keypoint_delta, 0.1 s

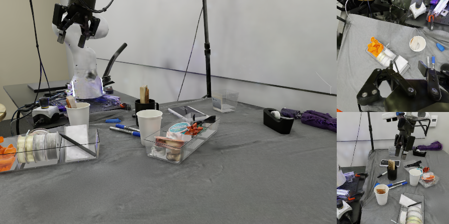R -299 18 796, -37 93 1, 56 22 80, 63. Camera 353, 0 29 96, 100 0 0

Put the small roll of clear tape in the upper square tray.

R543523496517505488492499493
